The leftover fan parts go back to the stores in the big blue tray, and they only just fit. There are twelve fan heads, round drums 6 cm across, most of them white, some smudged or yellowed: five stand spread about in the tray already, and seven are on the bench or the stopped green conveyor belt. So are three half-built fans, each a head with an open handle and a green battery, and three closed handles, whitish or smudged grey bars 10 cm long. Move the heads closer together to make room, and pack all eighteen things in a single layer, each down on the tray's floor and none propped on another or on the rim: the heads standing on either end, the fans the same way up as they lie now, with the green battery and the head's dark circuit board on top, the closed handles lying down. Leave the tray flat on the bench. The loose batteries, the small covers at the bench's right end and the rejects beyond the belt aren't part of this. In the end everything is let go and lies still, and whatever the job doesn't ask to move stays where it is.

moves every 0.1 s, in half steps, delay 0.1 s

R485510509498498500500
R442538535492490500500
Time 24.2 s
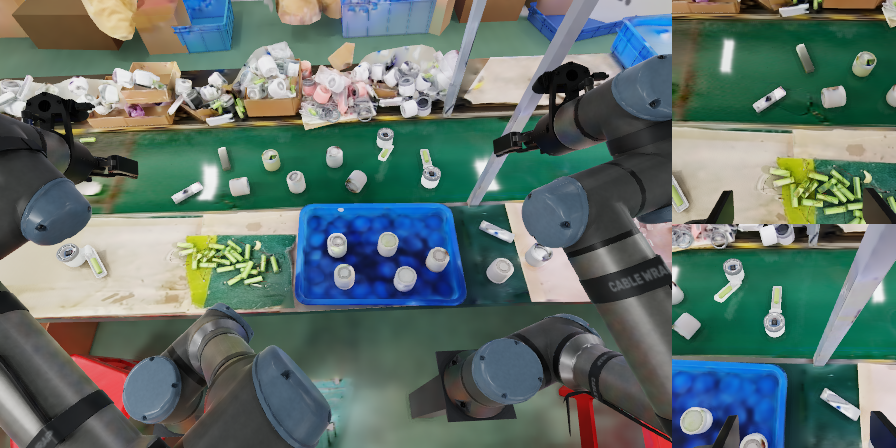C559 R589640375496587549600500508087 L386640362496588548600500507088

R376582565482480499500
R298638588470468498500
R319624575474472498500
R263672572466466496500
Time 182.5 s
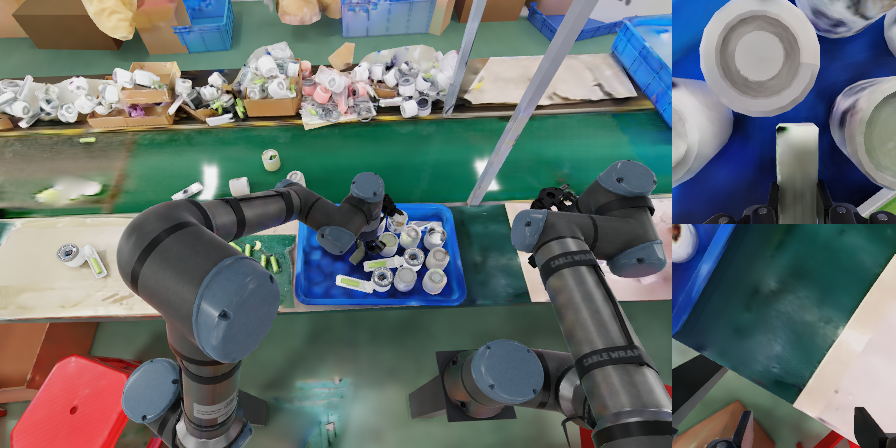C559 R622704346500600500583500555071 L515741370501600500578500438027

L498504500
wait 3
L500502500498500500517
L500502500500500500517
L500488500500500500517
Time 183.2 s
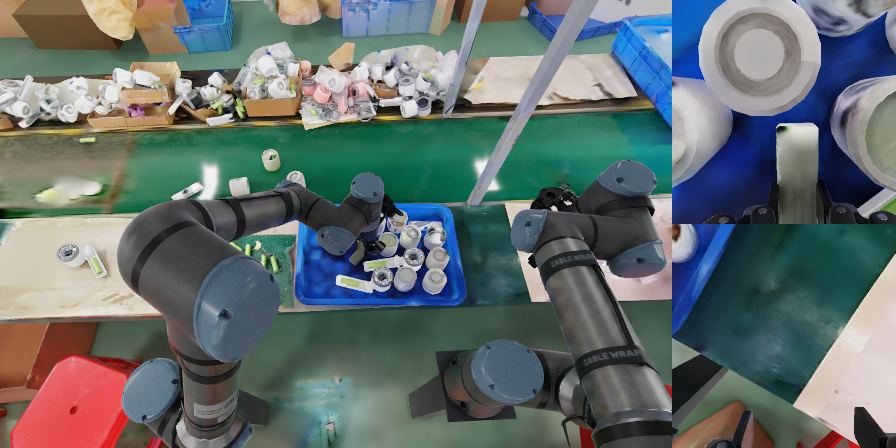C559 R622704346500600500583500555071 L515741370501600500578499438027

L500476500500500502517
L500464500500500500512
L502452502
L502446502
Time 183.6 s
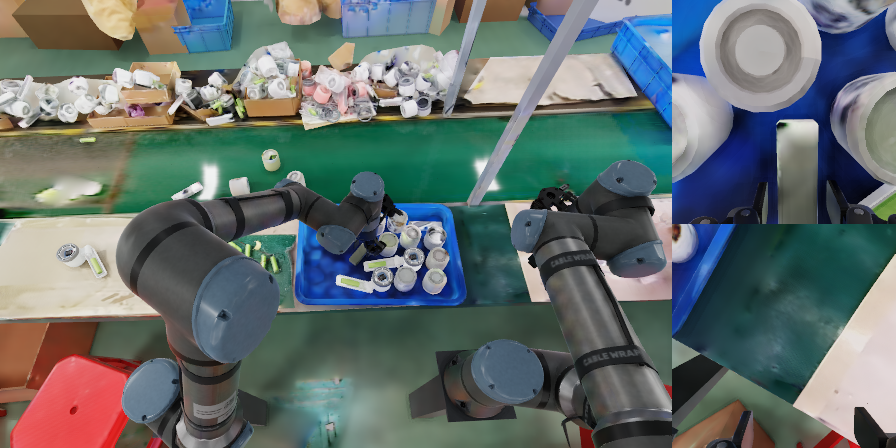C559 R622704346500600500583500555071 L514739370500600499578500438044

L502448502
L502446502
L502446502
L502444502
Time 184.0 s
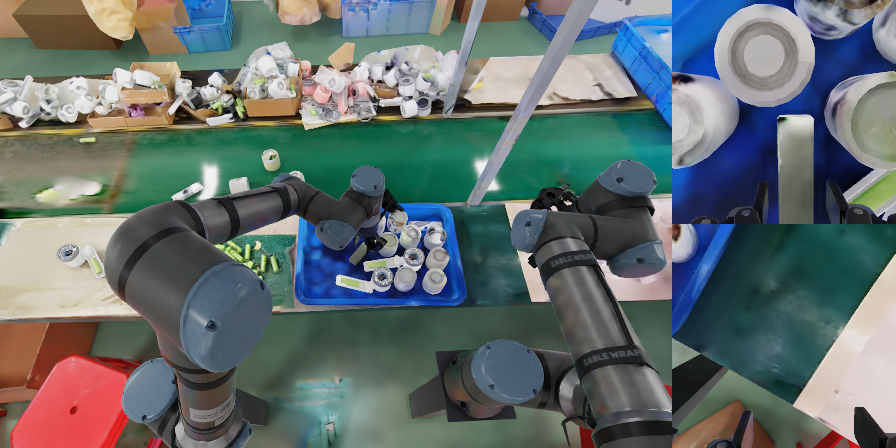C559 R622704346500600500583500555071 L514734370500600499578499438044

L504444502
L504442502
L504446502
L502458502
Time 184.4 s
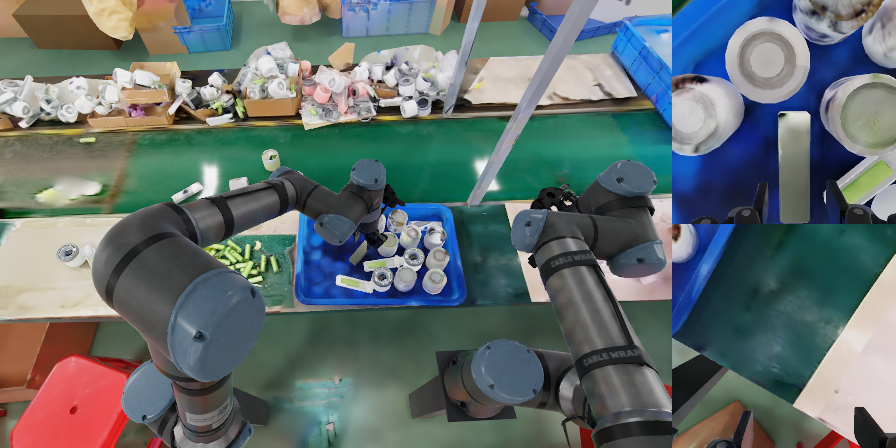C559 R622704346500600500583500555071 L514728370500600499578499438044

L502470502
L502480502
L502486502
L504488502
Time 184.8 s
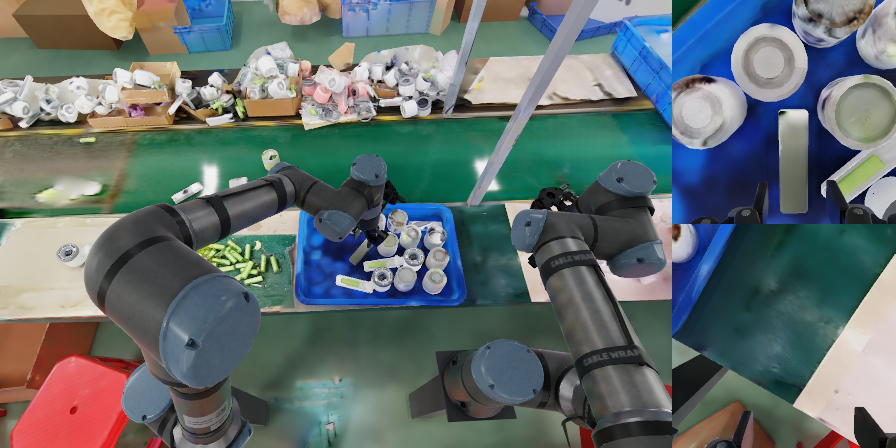C559 R622704346500600500583500555071 L514725370500600500578499438044

L502490502
L502494502
hold
hold
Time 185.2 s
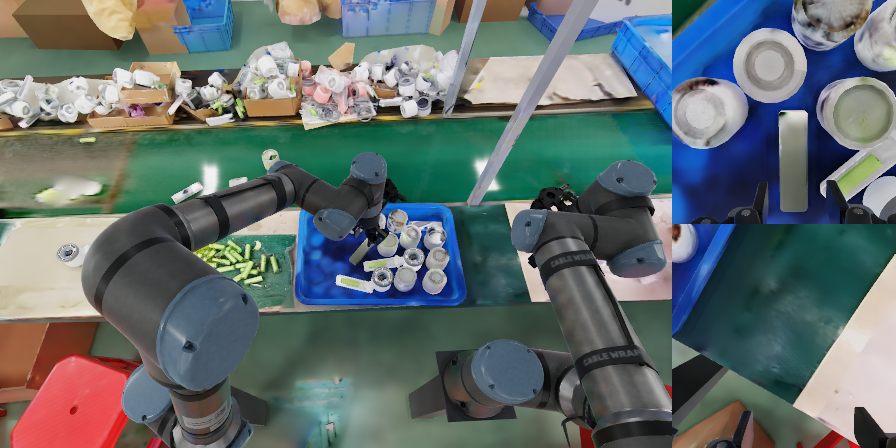C559 R622704346500600500583500555071 L515724370501600500578499438044

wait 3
L494502508
L476504531
L446504565500502502500
L407506607500504502500
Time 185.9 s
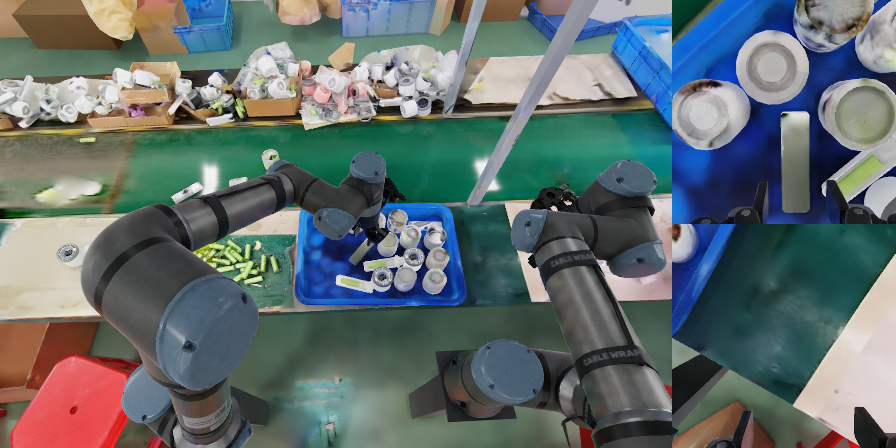C559 R622704346500600500583500555071 L513724372501600500578499438044

L363508646500508502500
L315510677500510502500
L343510643500508500500
L306510657500508500500
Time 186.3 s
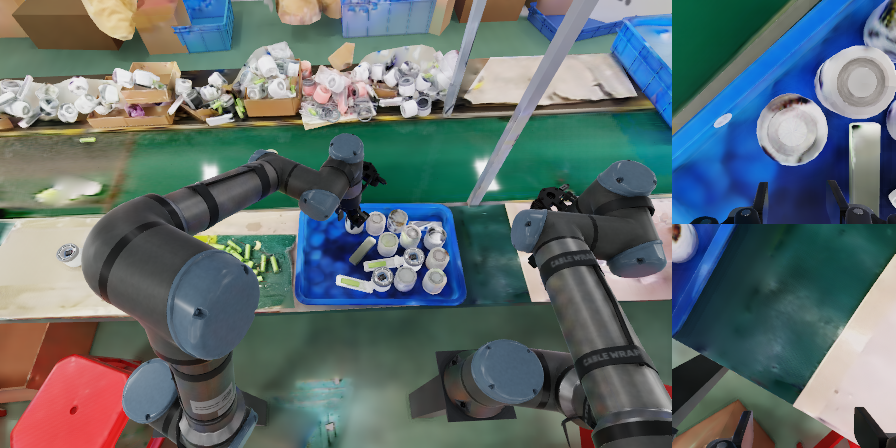C559 R622704346500600500583500555071 L497724390500600501576500435044

L270512663500510500500
L308510631500508500500
L263512640498510500500
L320510599498508500500
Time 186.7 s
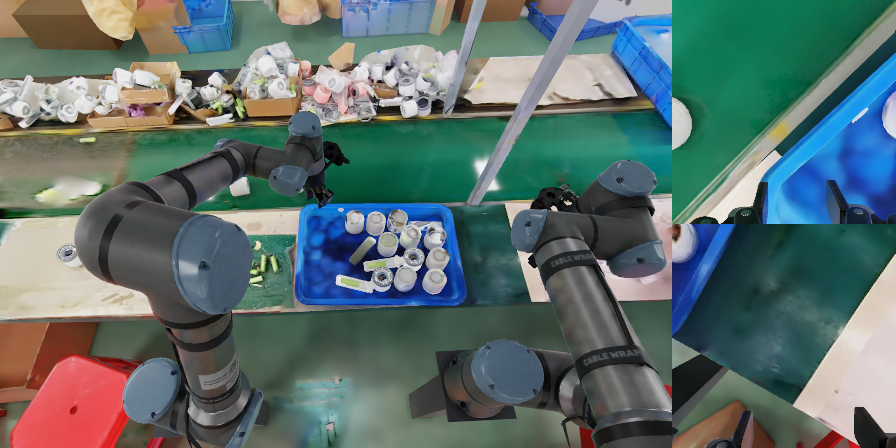C559 R622704346500600500583500555071 L473725407501600501574500432044

L269512606498508500500
L221512608500510500500
L267512584500508500500
L225512580500510500500
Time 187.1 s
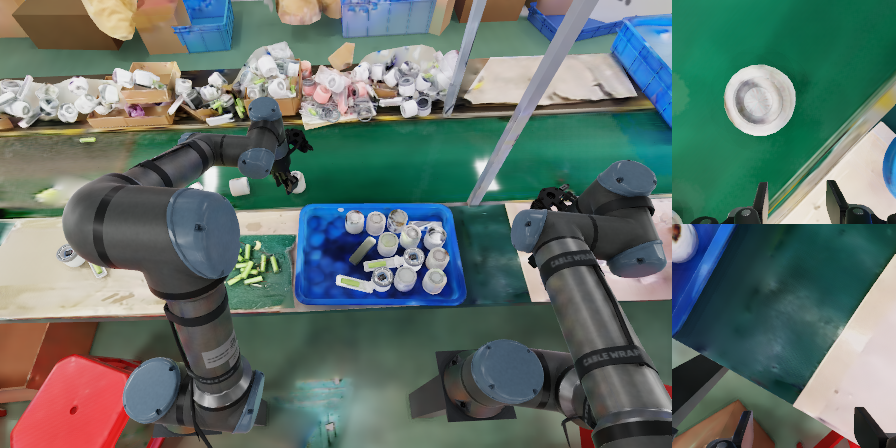C559 R622704346500600500583500555071 L445726420501600500571500430044

L297510552500508500500
L257512548500508500500
L227512536500510502500
L276510525500508502500
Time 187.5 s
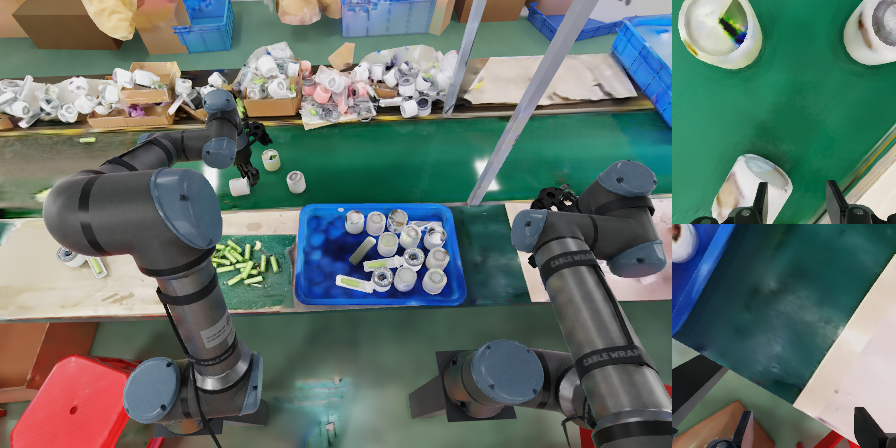C559 R622704346500600500583500555071 L417727427501600501568500427044

L257512514500508502500
L259512502498508500500
L262512492498508500500
L285510485498506500500
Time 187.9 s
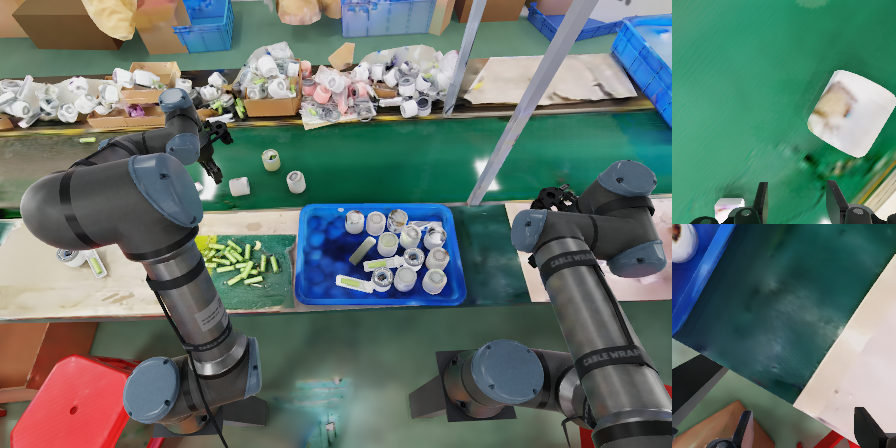C559 R622704346500600500583500555071 L388728429500600501566501425044

L333510482
L389508485
L434506490
L466504494
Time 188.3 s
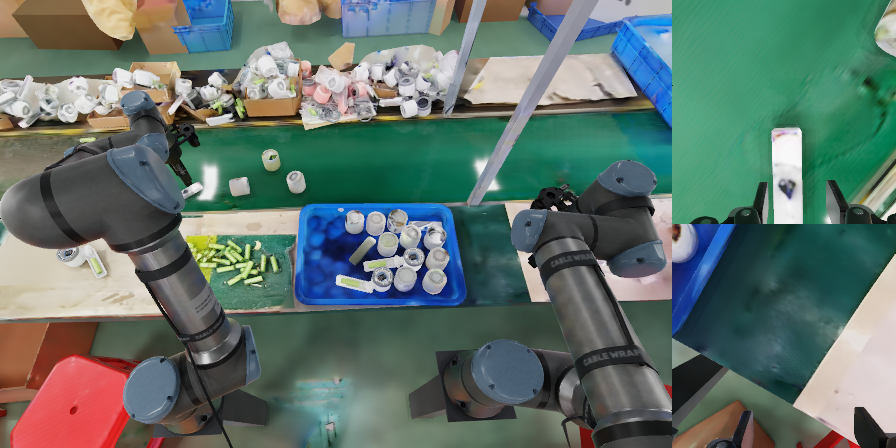C559 R622704346500600500583500555071 L369729428500600501564500424044

L484504497
L492504498
L496504498
L498504498
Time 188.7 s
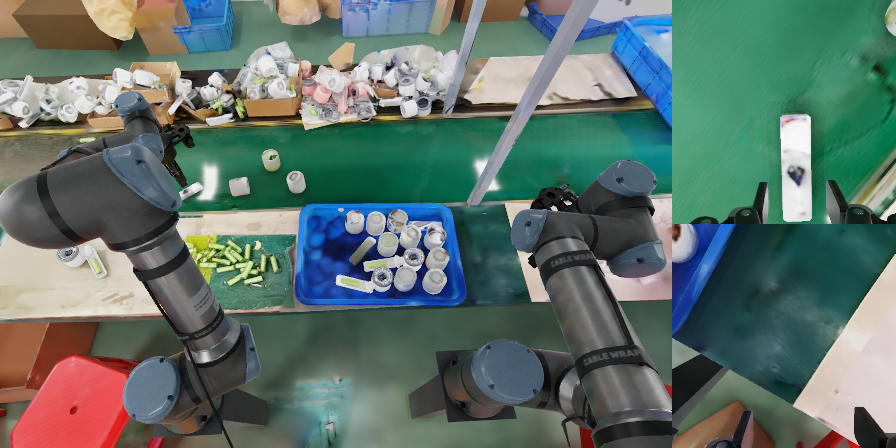C559 R622704346500600500583500555071 L367729427500600500564500423044

hold
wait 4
L502510500
L502522498
L502530498
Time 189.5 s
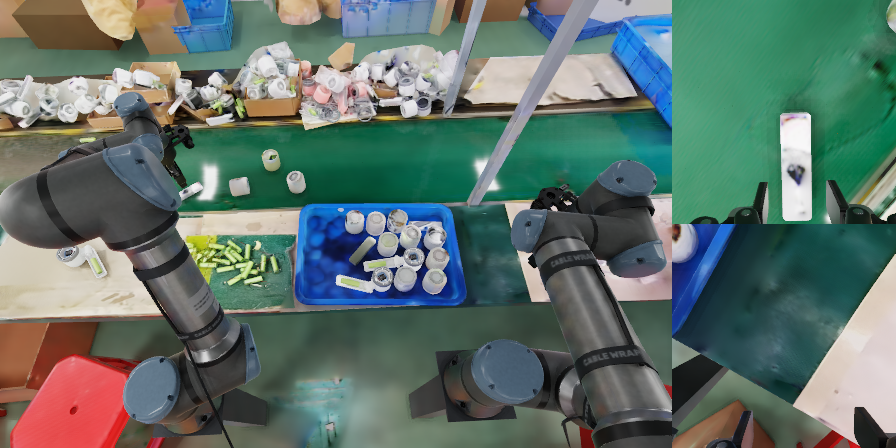C559 R622704346500600500583500555071 L367730427500600500564500424044

L502536498
L502538498
L502536498
L502530498
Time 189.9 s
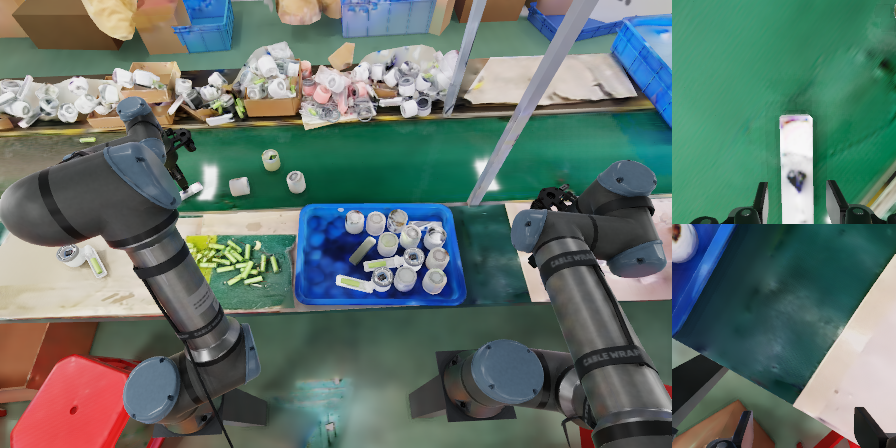C559 R622704346500600500583500555071 L367734427500600500564500424044

L502528498
L502526498
L502524498
L502522498
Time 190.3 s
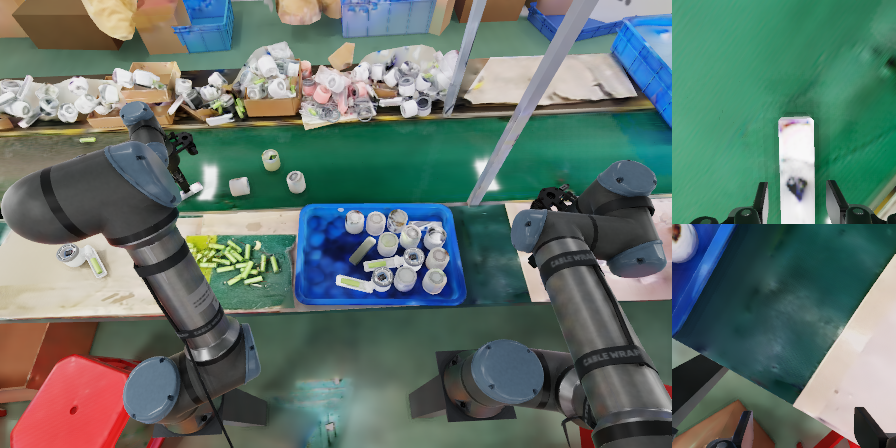C559 R622704346500600500583500555071 L367737427500600500564500424044

L502520498
L502518500
L502518500
L502516500
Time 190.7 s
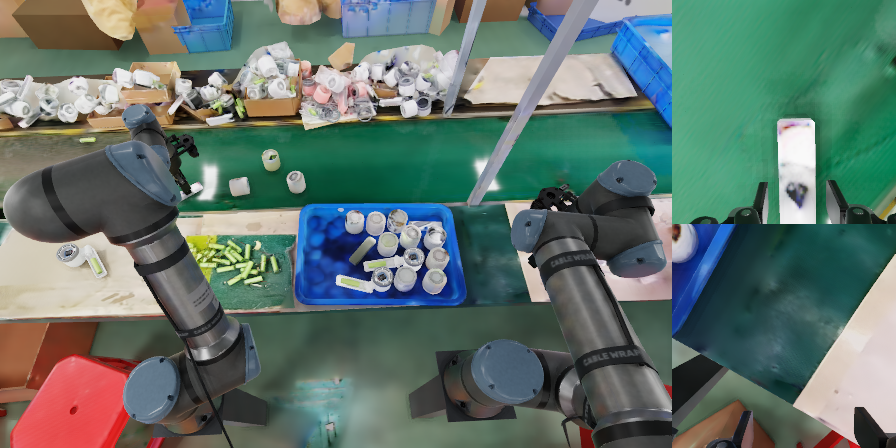C559 R622704346500600500583500555071 L367740427500600500565500424044

L502514500
L502514498
L502512498
L502512498
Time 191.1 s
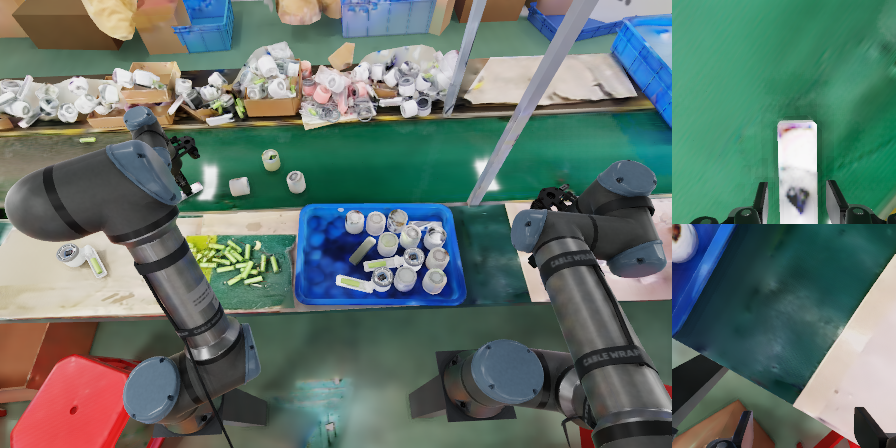C559 R622704346500600500583500555071 L367741427500600500565500424044

L502510500
L500510500
L500510500
L502510500
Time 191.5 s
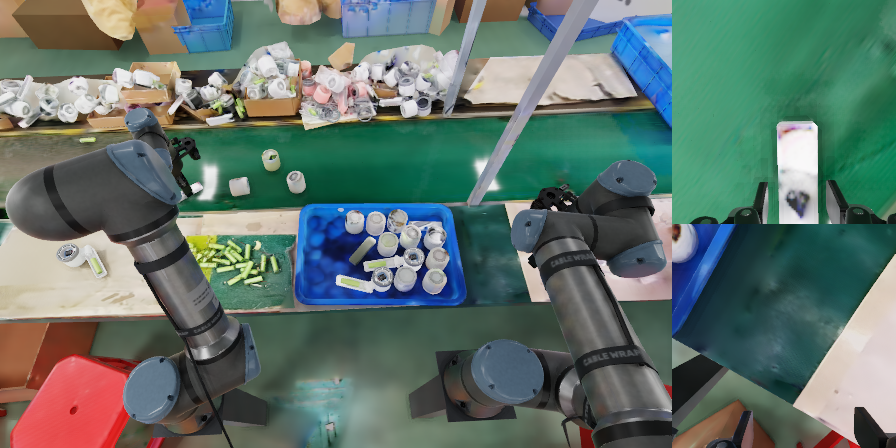C559 R622704346500600500583500555071 L367742427500600500565500424044

L502510498
L502510498
L502510498
L502510500
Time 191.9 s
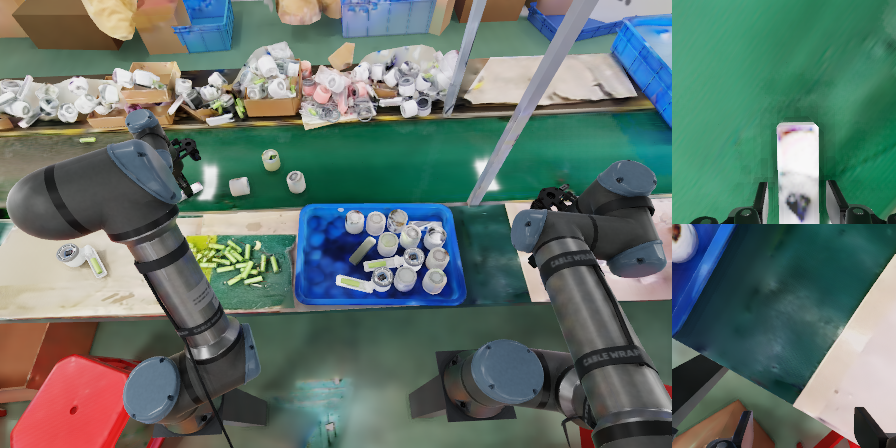C559 R622704346500600500583500555071 L367743427500600500565500424044

L500508500
L500506500
hold
hold
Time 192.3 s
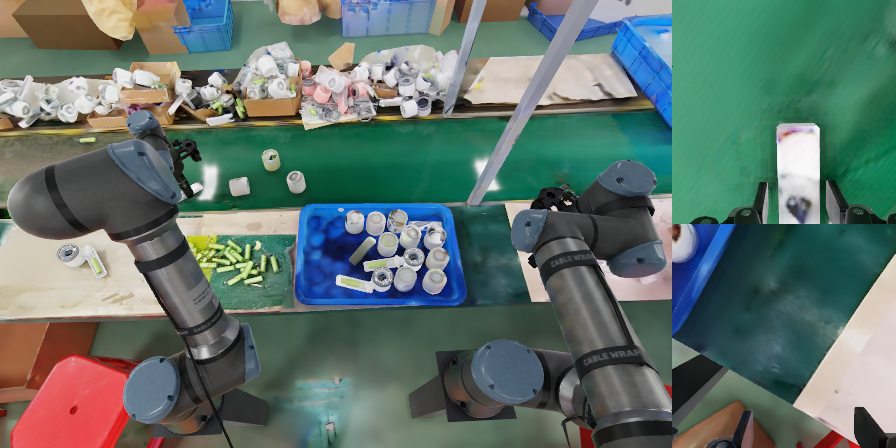C559 R622704346500600500583500555071 L367744427500600500565500424044

hold
hold
L502500498500498500466
L502500498500498500466
L502498500500498500466
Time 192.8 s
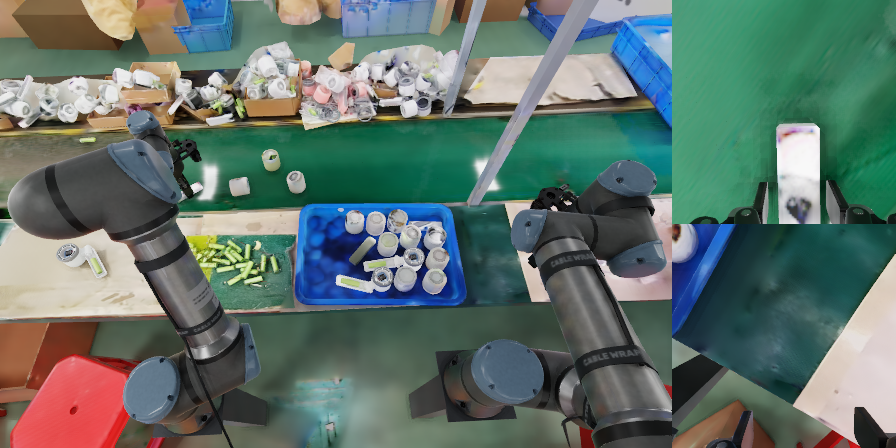C559 R622704346500600500583500555071 L367744427500600500565500424044

hold
L500486500500500500479
L500474500500500500482
L500462500500500500482
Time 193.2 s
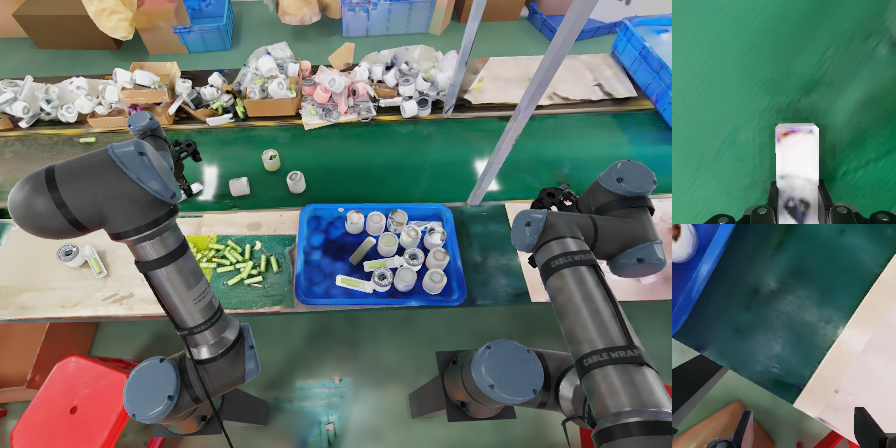C559 R622704346500600500583500555071 L368744426500600500565499424028

L500452502502500500482
L498446504
L498450504
L498448504
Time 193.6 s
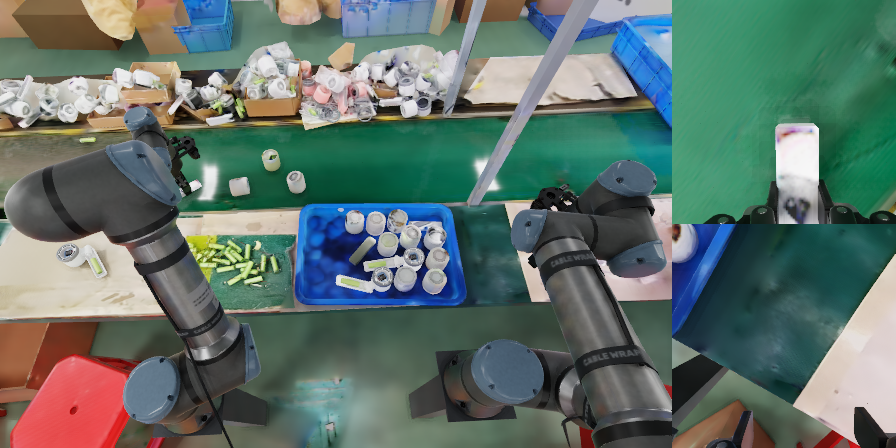C559 R622704346500600500583500555071 L368739426500600500565500424028

L498448504
L498446504
L498446502
L498444502
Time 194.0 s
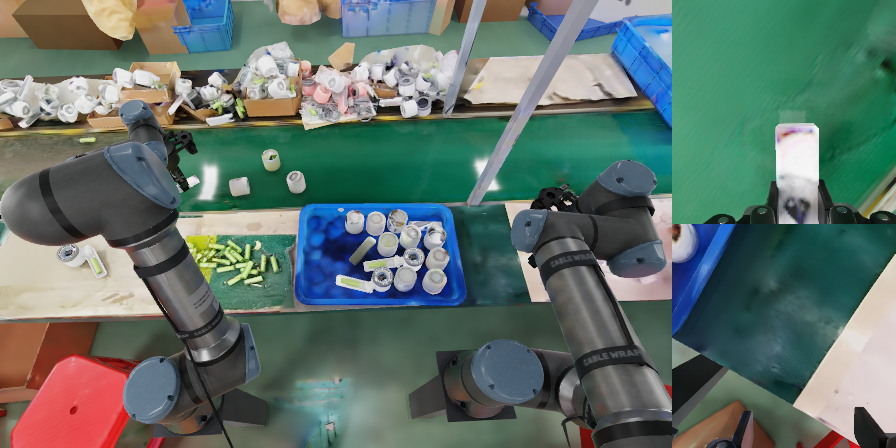C559 R622704346500600500583500555071 L368734427500600500565500424028

L498448502
L498460502
L498472502
L498482504
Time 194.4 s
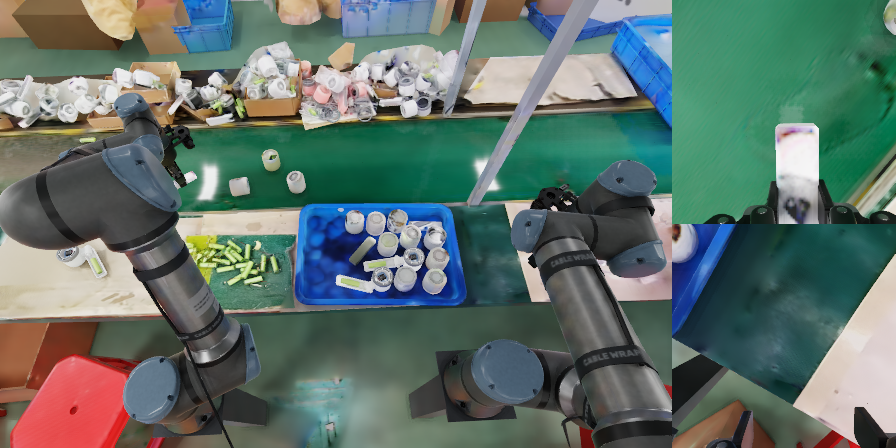C559 R622704346500600500583500555071 L368729426500600500565500424028

L498488504
L500492504
L500494502
hold
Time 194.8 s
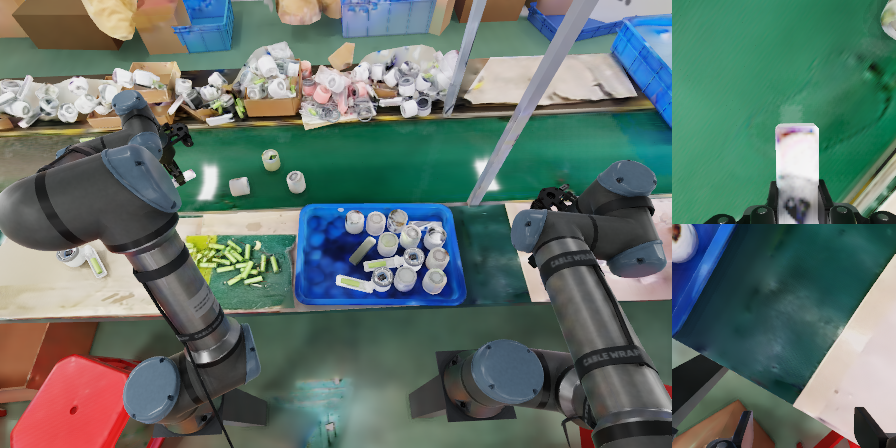C559 R622704346500600500583500555071 L368727427500600500565500424028

hold
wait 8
L520502501498506500490
L578500507500520500490
L664500510500540500490
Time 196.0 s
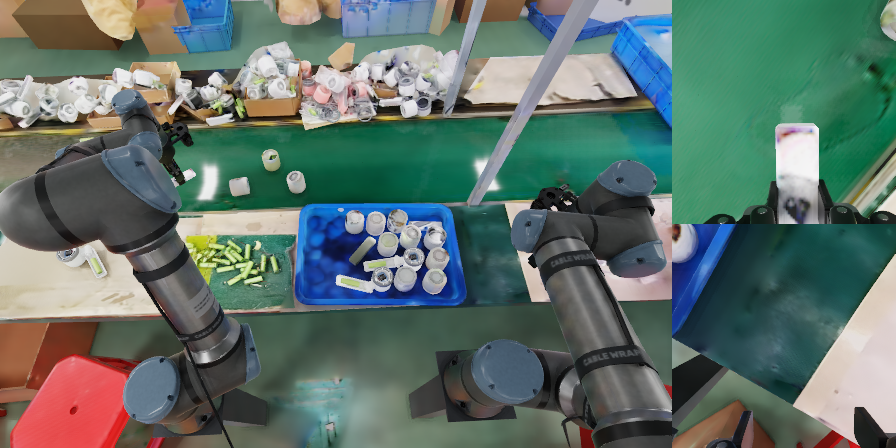C559 R622704346500600500583500555071 L369727427500600501564500423028

L762498502500564500490
L732494502500556500490
L800492480500574500490
L728494480500556500490
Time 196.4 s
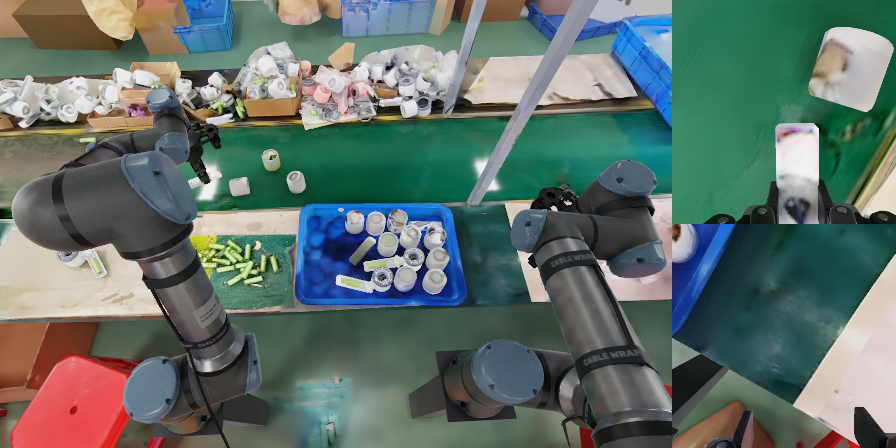C559 R622704346500600500583500555071 L396727428501600500545500411028

L792492449500574500490
L723494455500558500490
L785494421500574500490
L718494433502558500490
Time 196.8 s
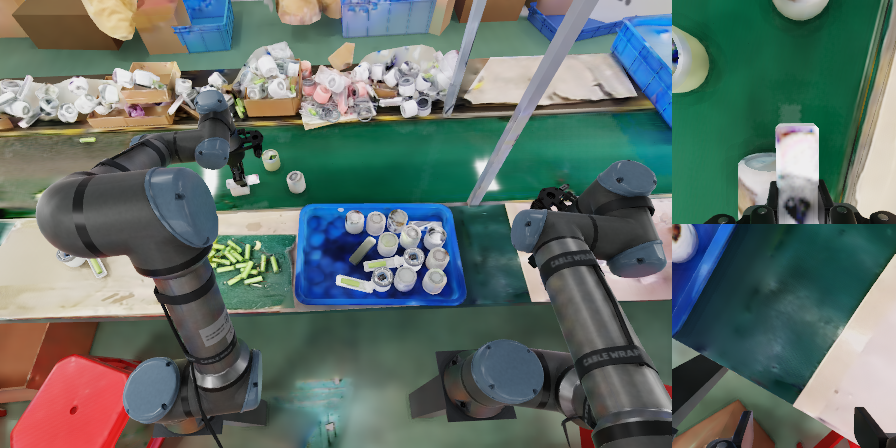C559 R622704346500600500583500555071 L427727423501600500520500402028

L767494396502572500490
L703494414502556500490
L735494382502568500490
L743494358500572500490
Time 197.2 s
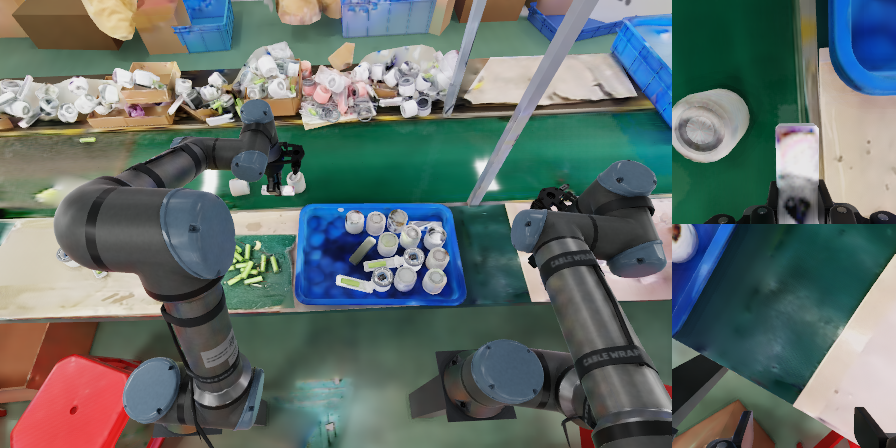C559 R622704346500600500583500555071 L455727412501600500493500400028

L693496381500558500490
L678496378500556500490
L634496402500544500490
L592496429500532500490
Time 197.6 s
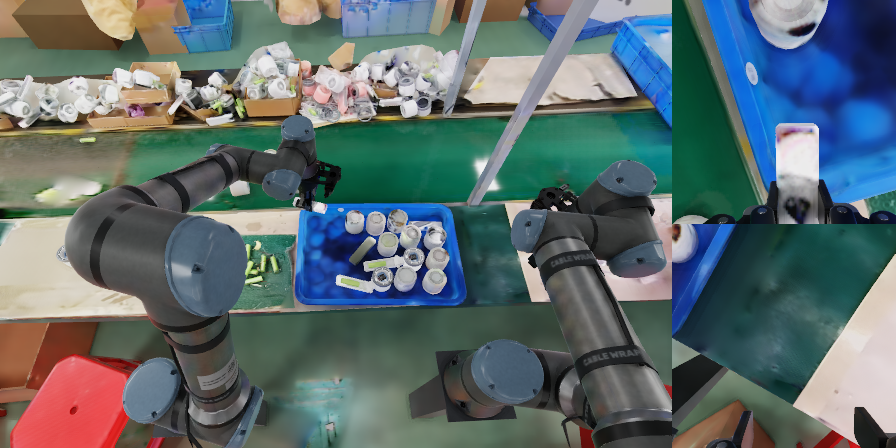C559 R622704346500600500583500555071 L479726397500600500468500405028

L557496455500520500490
L530496476502510500490
L515496489
L506498494
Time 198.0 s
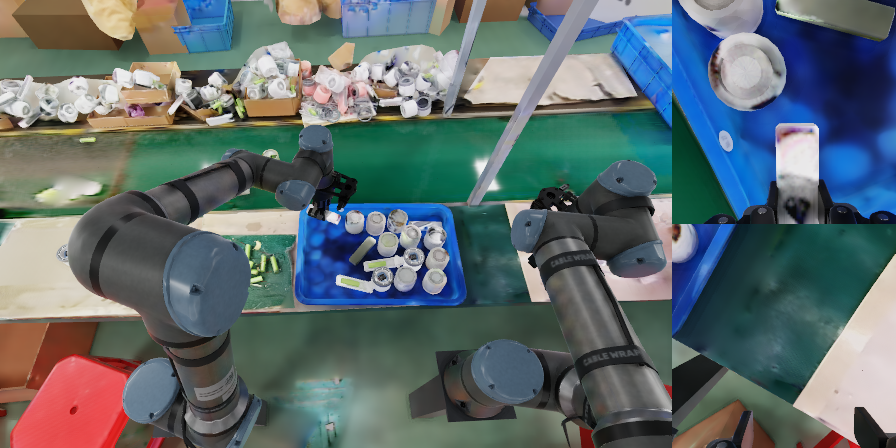C559 R622704346500600500583500555071 L486726392500600500461500408028

L504498498
hold
hold
hold
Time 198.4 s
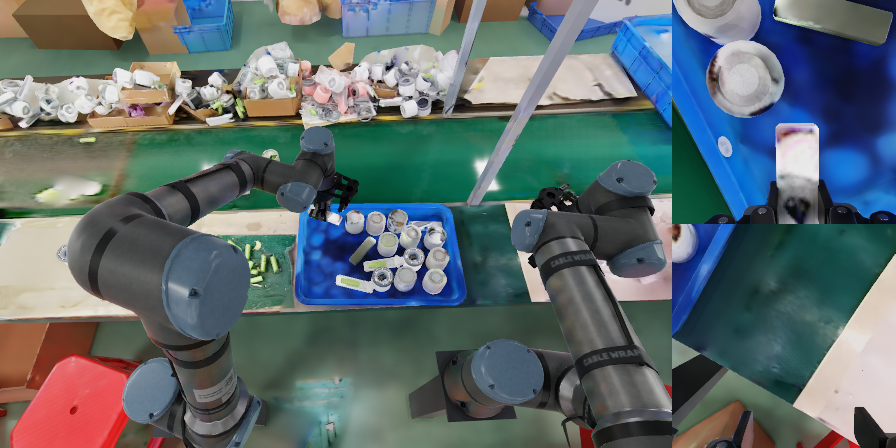C559 R622704346500600500583500555071 L487726392500600501460501408028

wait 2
L498512500
L498522500
L498532498
L498540498
L498542496
L500540498
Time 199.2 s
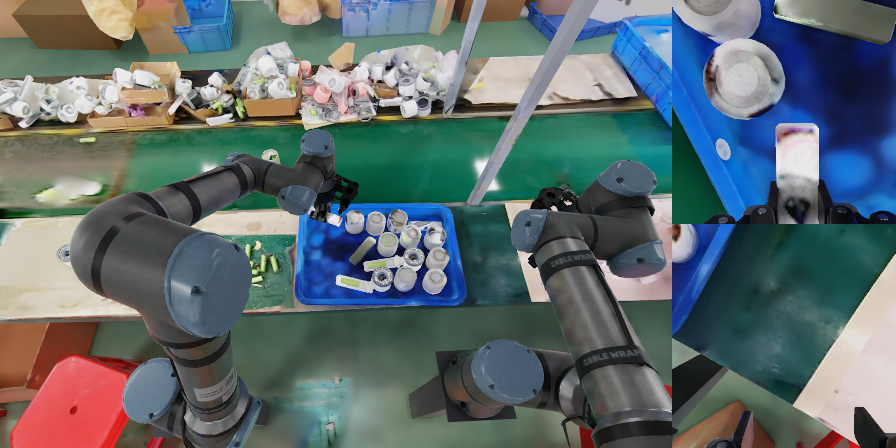C559 R622704346500600500583500555071 L487729392500600501460501408028

L500534498
L500532498
L500530498
L500528498
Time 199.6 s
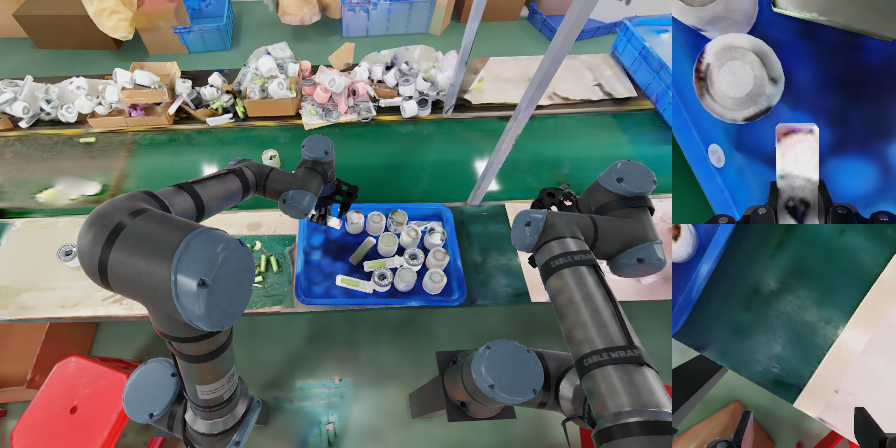C559 R622704346500600500583500555071 L487733391500600501460501408028

L500526498
L500524498
L500522498
L500522498
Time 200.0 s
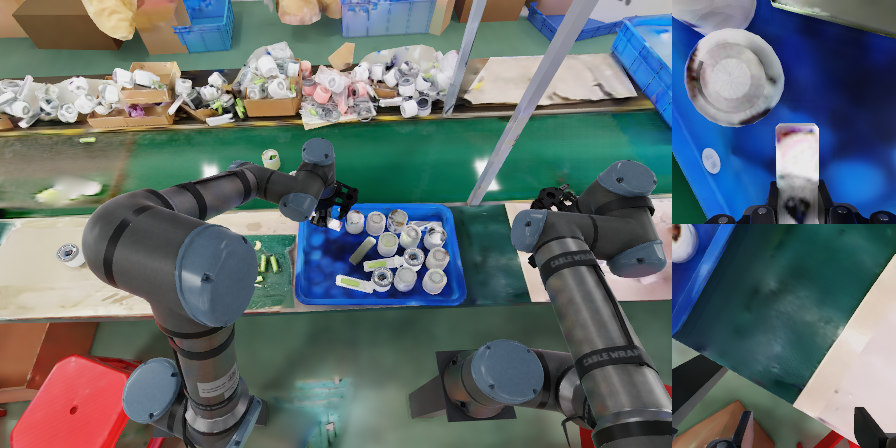C559 R622704346500600500583500555071 L487735391500600501460501408028

L500520498
L500518498
L500518498
L500516498
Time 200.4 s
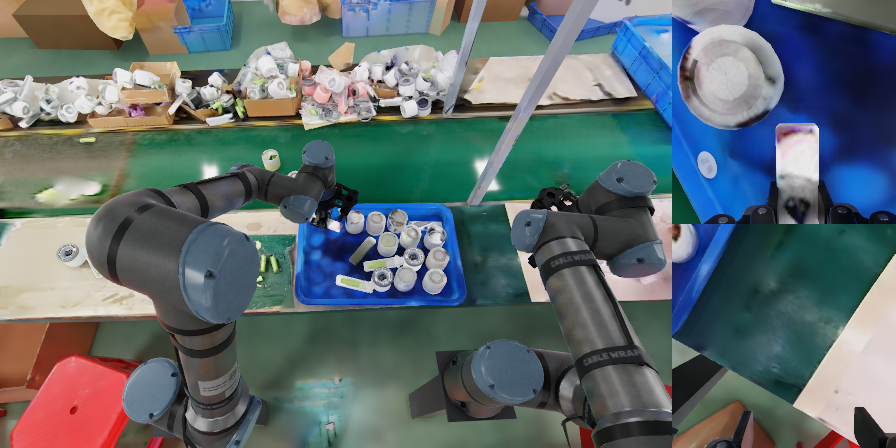C559 R622704346500600500583500555071 L487737391500600501460501408028

L500514498
L500514498
L500514498
L500514498
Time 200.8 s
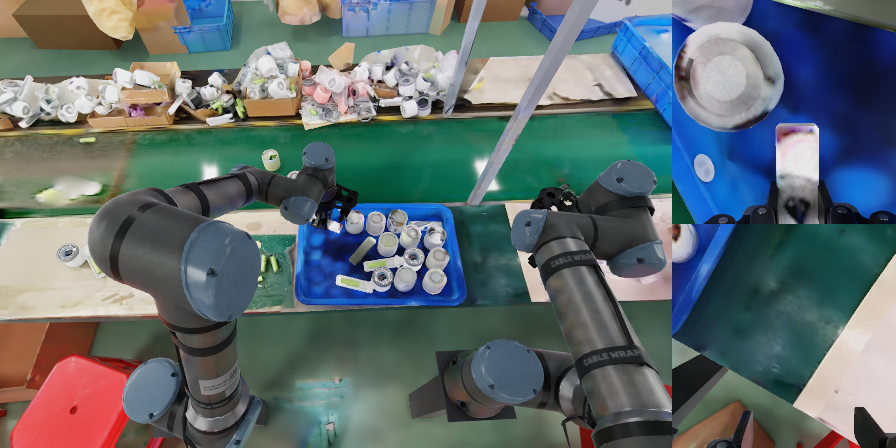C559 R622704346500600500583500555071 L487738391500600501460501408028

L500514498
L500514498
L500512498
L500512498
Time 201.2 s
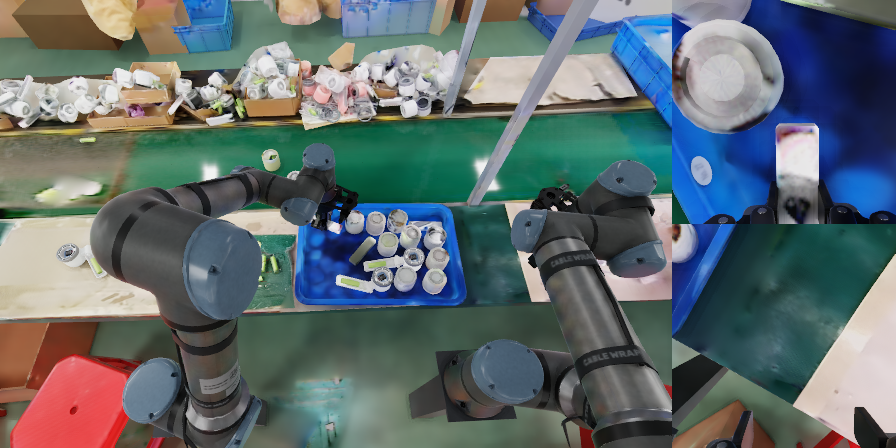C559 R622704346500600500583500555071 L487739391500600501460501408028

L500512498
L500512498
L500510498
L500508498
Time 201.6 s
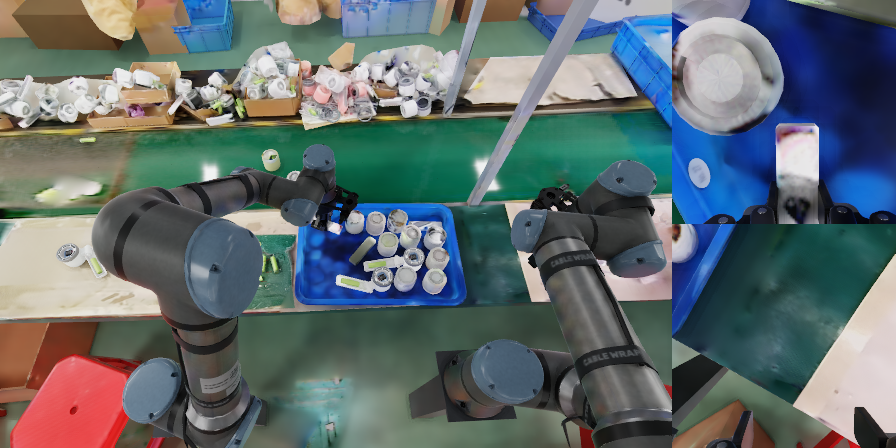C559 R622704346500600500583500555071 L487740391500600501460501408028

L500508498
L500506498
L500506498
hold
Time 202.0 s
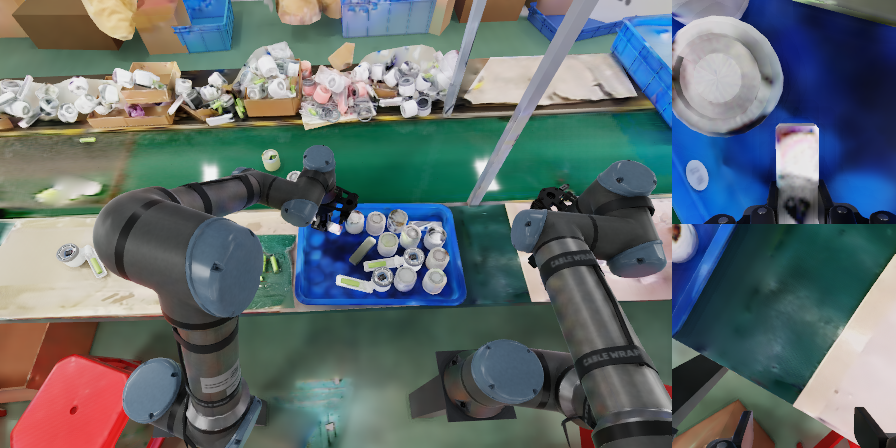C559 R622704346500600500583500555071 L487741391500600501460501408028

hold
hold
hold
hold
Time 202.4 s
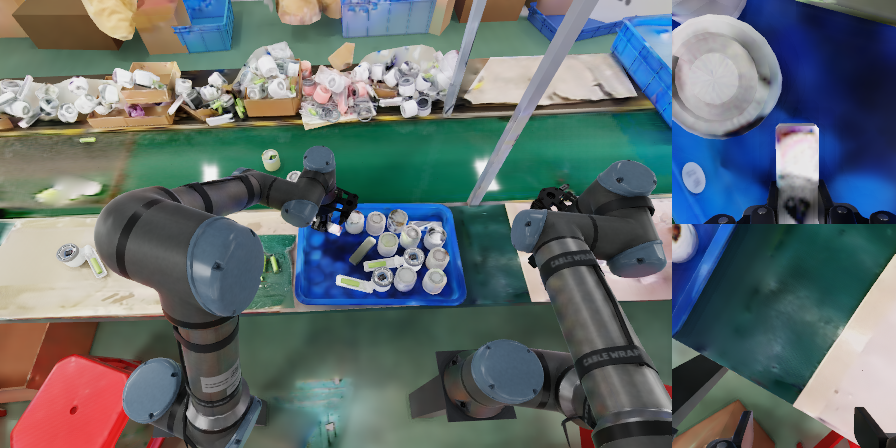C559 R622704346500600500583500555071 L487741391500600500460500408028

hold
L500498500500500500516
L500498500500500500516
L500486500500500500516
L500474500500500500516
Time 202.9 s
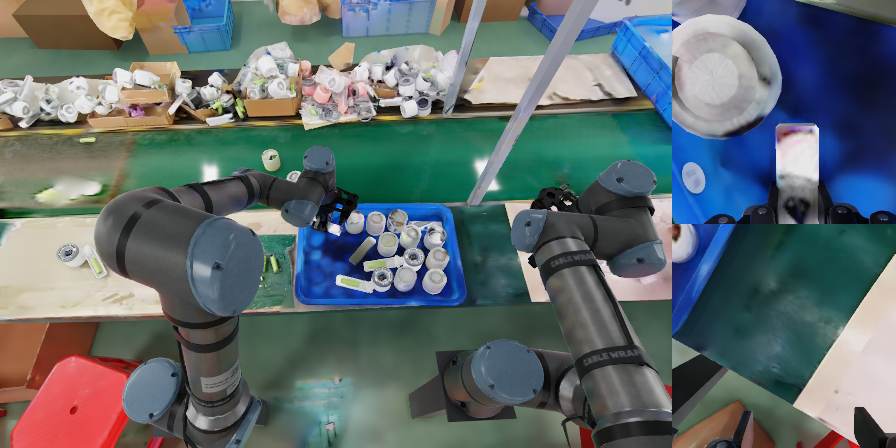C559 R622704346500600500583500555071 L487741391500600500460500408032

L500462502500500500512
L500452504
L500456504
L500454502
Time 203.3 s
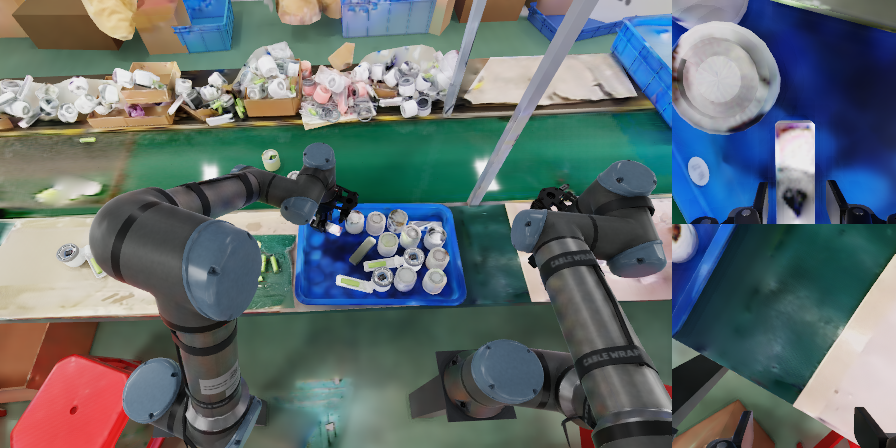C559 R622704346500600500583500555071 L487737391500600500460500408044

L500454502
L500452502
L500448502
L500456502
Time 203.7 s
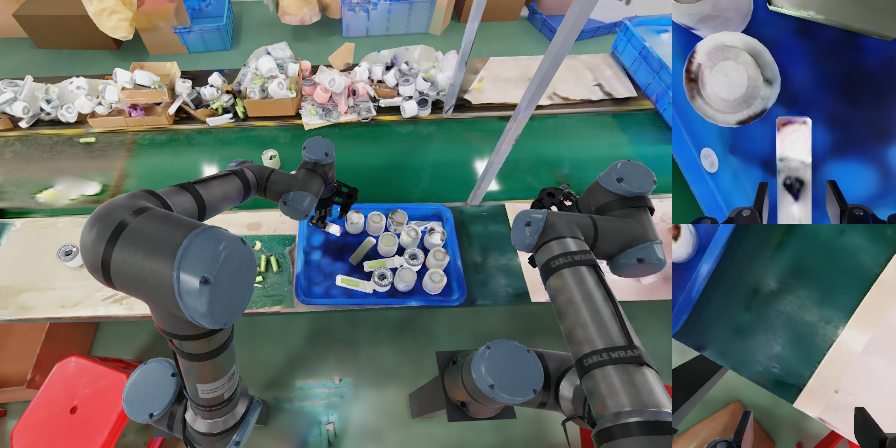C559 R622704346500600500583500555071 L487732391500600500460500408044

L500466502
L500478504
L500486504
L500490504
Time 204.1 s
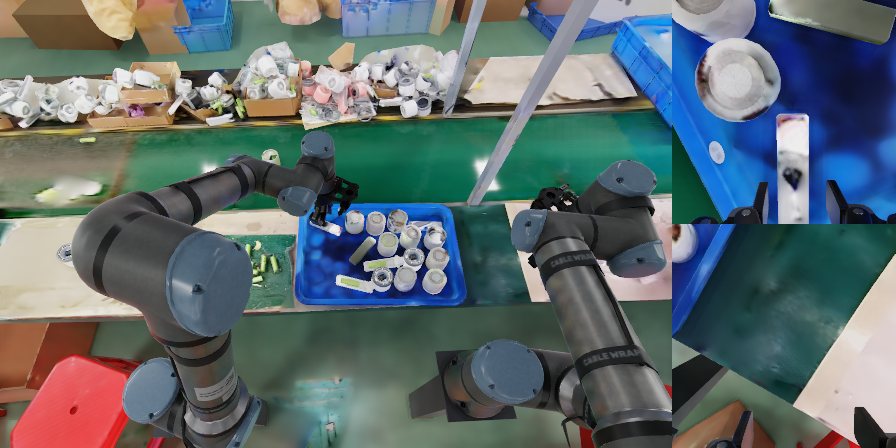C559 R622704346500600500583500555071 L487729391500600500460500408044

L500494502
L500496502
hold
hold
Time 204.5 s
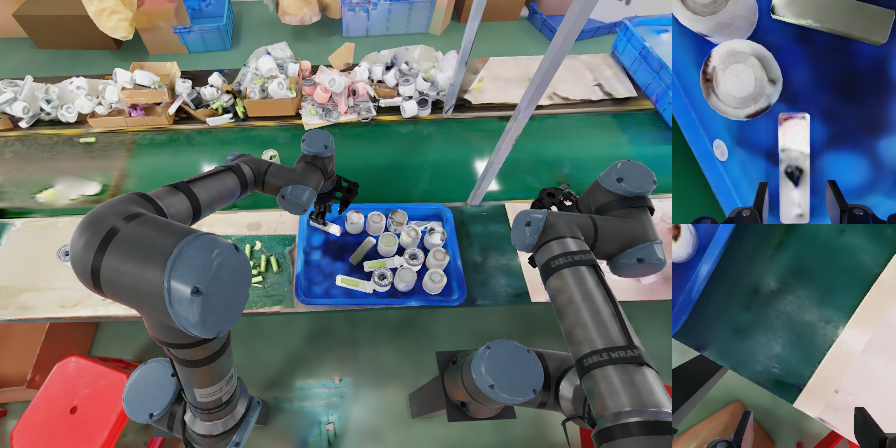C559 R622704346500600500583500555071 L487728391500600500460500408044

hold
hold
L500502500500500500527
L500502500500500500527
L500502500500500500527
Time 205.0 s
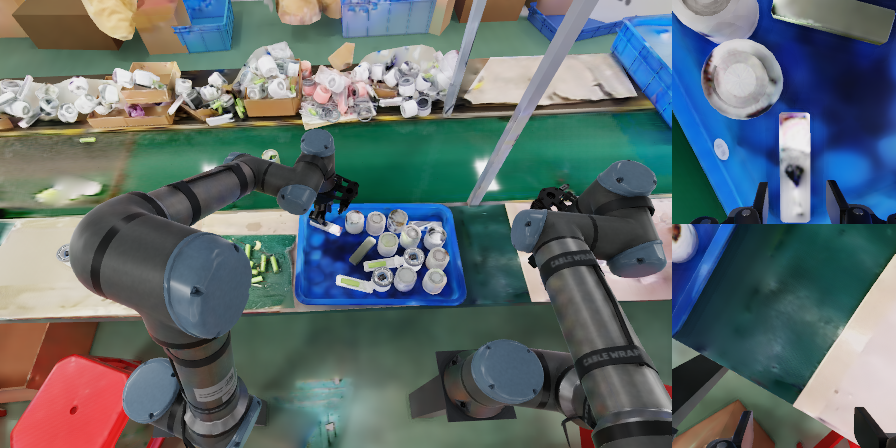C559 R622704346500600500583500555071 L487728391500600500460500408044

L500502500498500500527
L500502498498500500514
hold
hold
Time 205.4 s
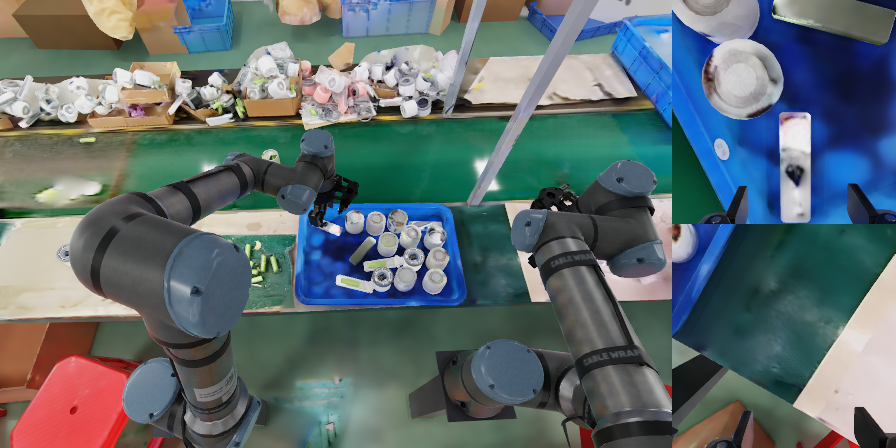C559 R622704346500600500583500555071 L487728391500600500460500408070

L494502504
L473506518494496494500
L444510537489488485500
L406514559481480475500
